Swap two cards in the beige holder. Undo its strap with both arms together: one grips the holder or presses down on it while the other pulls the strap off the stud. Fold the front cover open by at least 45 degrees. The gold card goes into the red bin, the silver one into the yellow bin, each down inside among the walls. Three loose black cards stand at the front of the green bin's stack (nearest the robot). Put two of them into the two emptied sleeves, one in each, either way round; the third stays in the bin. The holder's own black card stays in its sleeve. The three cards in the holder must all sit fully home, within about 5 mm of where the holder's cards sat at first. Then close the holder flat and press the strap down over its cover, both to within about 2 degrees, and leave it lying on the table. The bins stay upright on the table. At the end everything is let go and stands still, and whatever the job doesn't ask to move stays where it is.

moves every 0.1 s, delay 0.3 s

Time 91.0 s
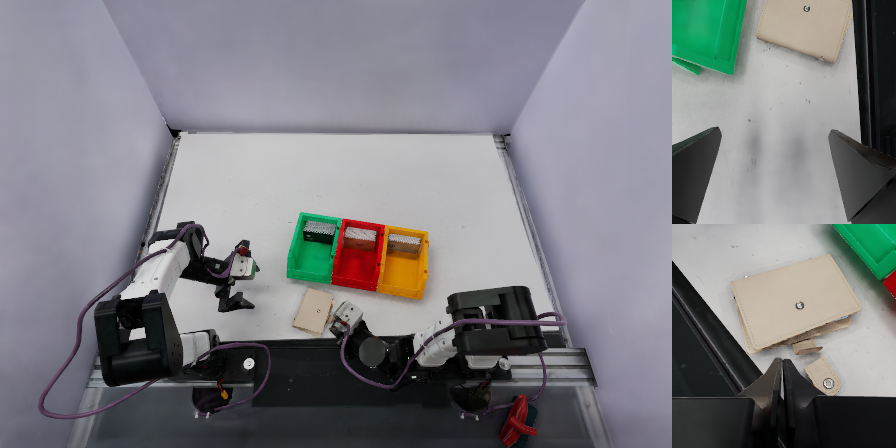C559 R497732313426536557561500579000 L452716332582557502501502400089

R500508497500497498500
R501507497500497497500
R501507497500497497500
R501508497501497497500
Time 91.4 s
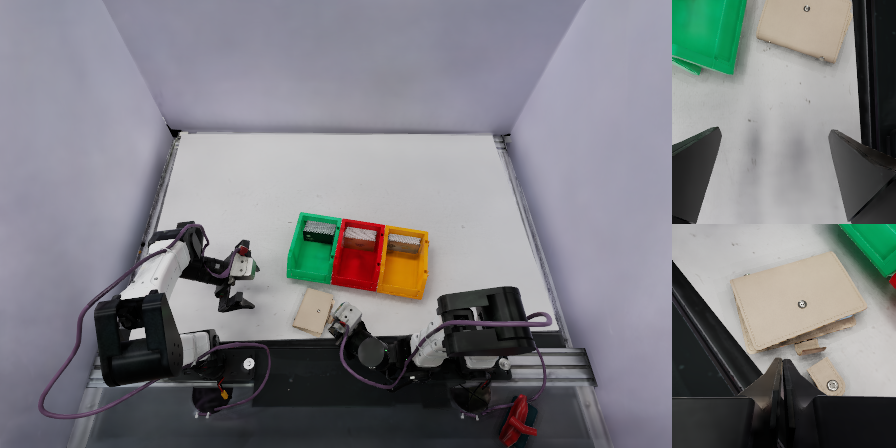C559 R496733313426535557561501579000 L452716332582557502501502400089

R502508497501497497500
R502508497500497497500
R501505497500497498500
R501503498
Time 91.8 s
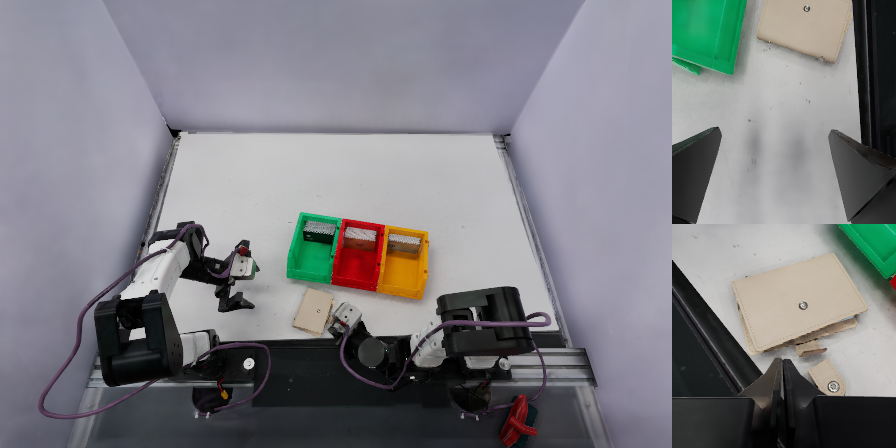C559 R496734313426535557561500579000 L452716332582557502501502400089

R502502499
R503503500
R503503501
R503503501
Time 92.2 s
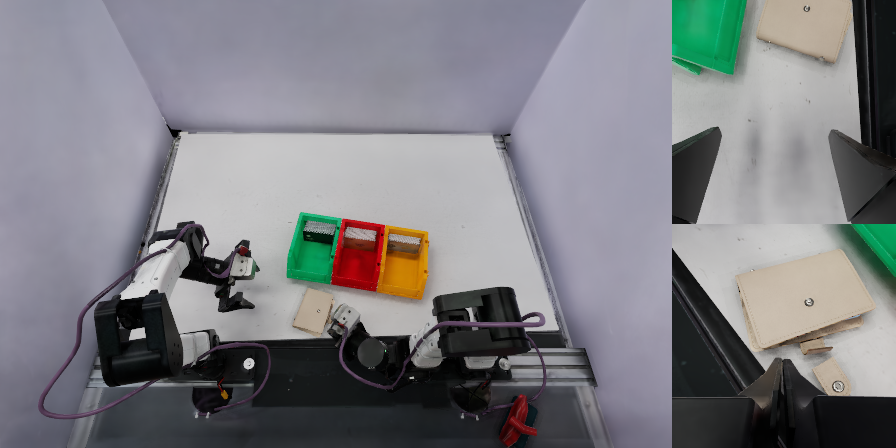C559 R496734312424536555558500581000 L452716332582557502501502400089

R503502501
R502501501
hold
hold
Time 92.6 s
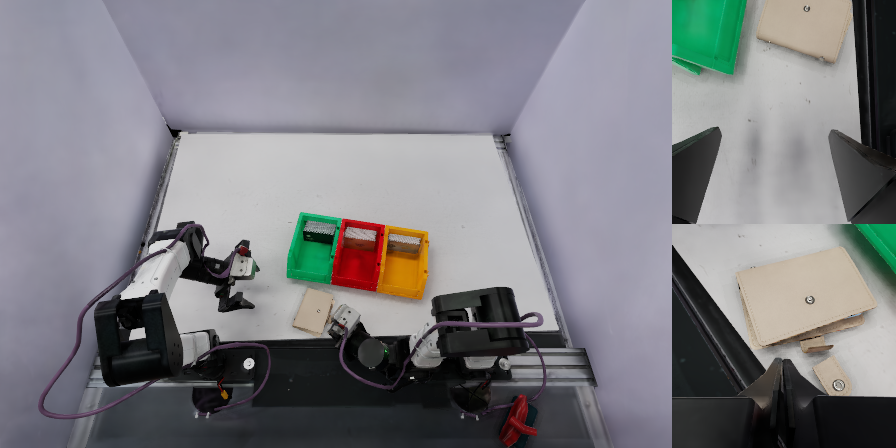C559 R496735312425537554558499581000 L452716332582557502501502400089

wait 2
R499498501
R498498502
R497497503
R497496502
R495496502
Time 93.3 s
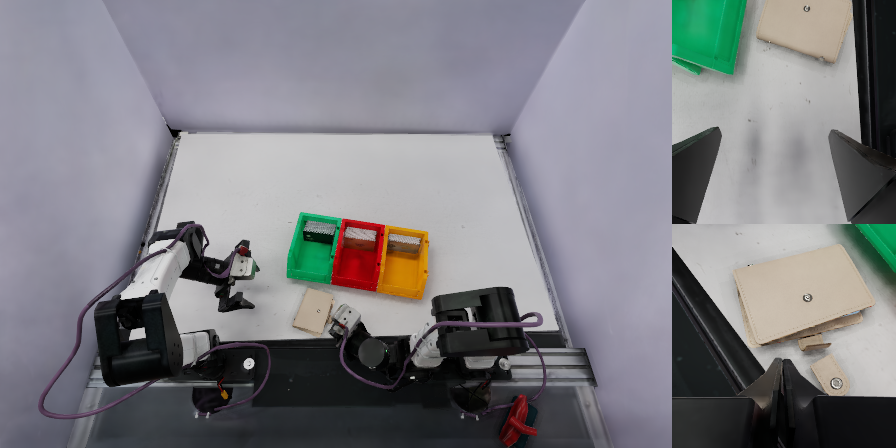C559 R496735313425537555559499581000 L452716332582557502501502400089

R494495501
R493495501
R492495501
R490495501
